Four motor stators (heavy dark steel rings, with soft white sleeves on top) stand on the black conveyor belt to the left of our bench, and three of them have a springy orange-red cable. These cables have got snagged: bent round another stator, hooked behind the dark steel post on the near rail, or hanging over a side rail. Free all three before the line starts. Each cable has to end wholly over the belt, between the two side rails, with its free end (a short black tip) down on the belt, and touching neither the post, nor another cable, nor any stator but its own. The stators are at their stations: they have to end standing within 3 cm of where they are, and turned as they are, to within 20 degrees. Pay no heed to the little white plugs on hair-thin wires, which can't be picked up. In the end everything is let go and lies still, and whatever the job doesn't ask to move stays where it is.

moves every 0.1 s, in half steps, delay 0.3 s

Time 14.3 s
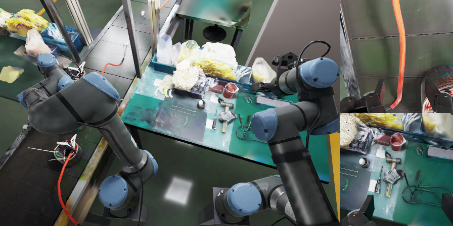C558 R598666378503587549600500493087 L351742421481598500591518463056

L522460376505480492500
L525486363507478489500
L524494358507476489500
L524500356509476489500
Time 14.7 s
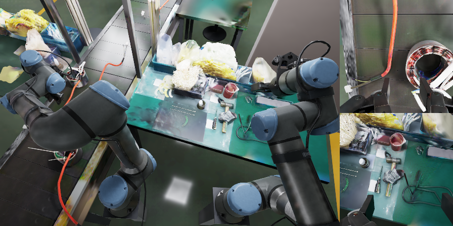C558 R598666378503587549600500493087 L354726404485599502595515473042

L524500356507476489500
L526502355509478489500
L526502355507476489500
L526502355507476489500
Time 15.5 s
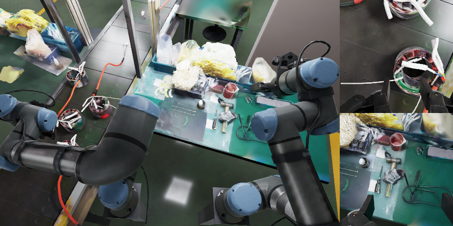C558 R598666378503587549600500493087 L362724351497600509600503504042

L526502357507476489500
L526500357507478489500
L524502356509476489500
L525500360507478489500
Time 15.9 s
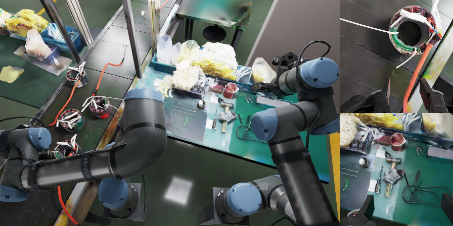C558 R598666378503587549600500493087 L367724324502599514598495519042

L525500362507478489500
L520502382505482492500
L518508402505482494500
L512512445504490496500
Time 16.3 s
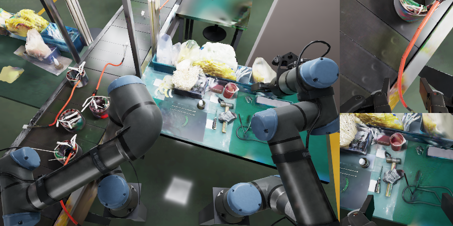C558 R598666378503587549600500493087 L371724298506598519594487533042

L508514469502494498500
L502510494
L502506498
hold
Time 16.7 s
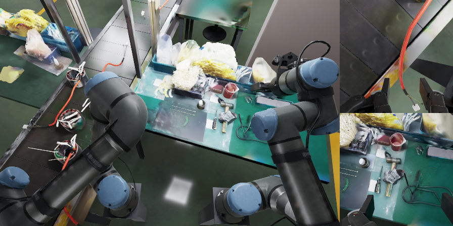C558 R598666378503587549600500493087 L374725282508597523590483541042

hold
L504528506
L507556511
L510590519502502500500
L510604523502504500500
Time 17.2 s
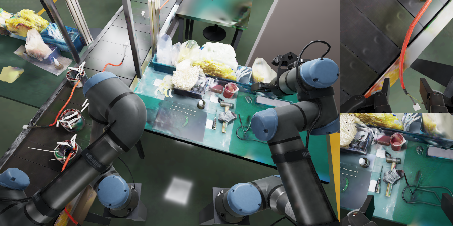C558 R598666378503587549600500493087 L374727281508597523589483542042

L512612525
L512612525
L512604523500502500500
L510594521
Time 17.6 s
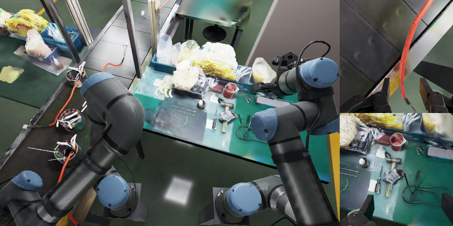C558 R598666378503587549600500493087 L376742284508597523590483540042

L507568515
L505550514
L503522508500500500460
L502510504500500500460
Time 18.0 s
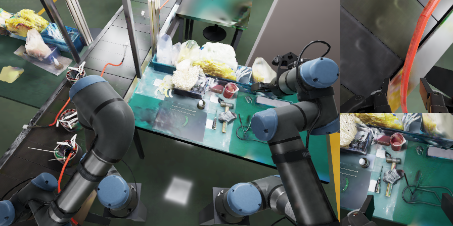C558 R598666378503587549600500493087 L378761288508597523590483539042

L500500502500500500460
L500502502500500500476
L500500500500500500489
L500500500500502500489
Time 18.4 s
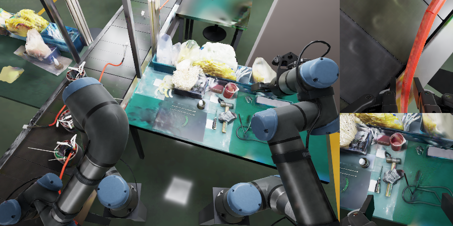C558 R598666378503587549600500493087 L379765289508597523590483539018

L500500500500502500489
hold
hold
hold
L500494496492502495490
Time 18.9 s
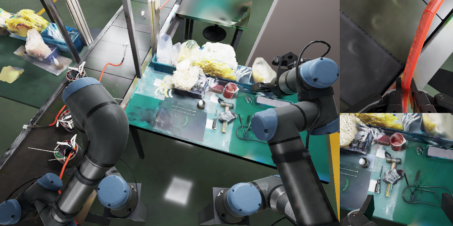C558 R598666378503587549600500493087 L379765290509597523591483539011

L499488492485506489490
L497474486468512481490
L497466484460518475490
L491460483454522476490
L487462485456526478490
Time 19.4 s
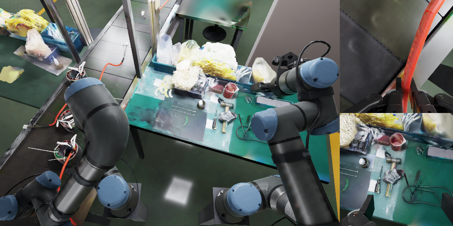C558 R598666378503587549600500493087 L379764289513598516591481538011

L471470488463534493490
L459476491472544504490
L450480496481552518490
L448480500484556519490
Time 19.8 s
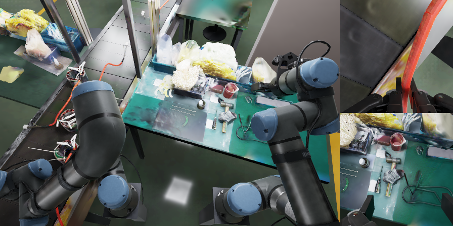C558 R598666378503587549600500493087 L376757286527595486593478530011

L448486506492558521490
L449492510499556516490
L449502516513556513490
L449510520521554510490
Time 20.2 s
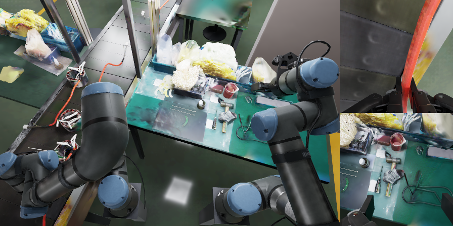C558 R598666378503587549600500493087 L367753285510594467599490500011

L456516524527552508490
L460516525529550506490
L474518520526536500490
L483518515524524496490
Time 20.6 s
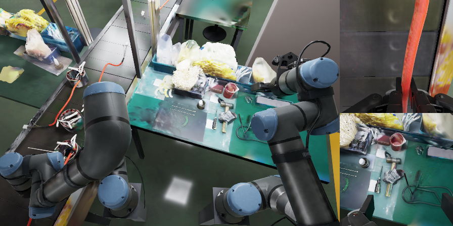C558 R598666378503587549600500493087 L358754288491596475594500465011

L495514506516508495490
L498510504510504495490
L500506500504500498540
L500502500502500498540
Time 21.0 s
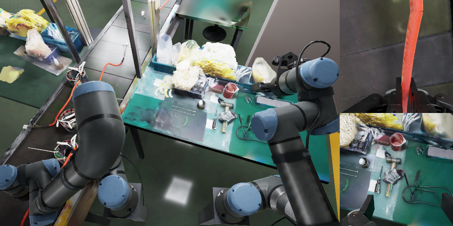C558 R598666378503587549600500493087 L353757292487599494584507446011

L500500498500500500540
L502500500500500500533
L500500500500500500520
L502500500500500500507
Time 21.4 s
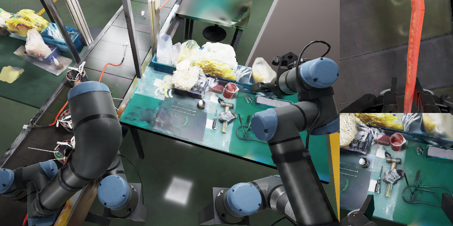C558 R598666378503587549600500493087 L353758292489599497584508446029

hold
hold
hold
L502476500
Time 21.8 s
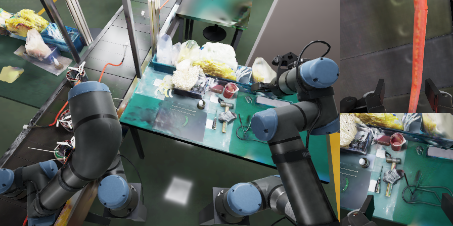C558 R598666378503587549600500493087 L353758292489599497584508446056

L504452502
L504408502502500498500
L506384502502500496500
L502362500503500492532
L498362498503500490532
L494364498503500488531
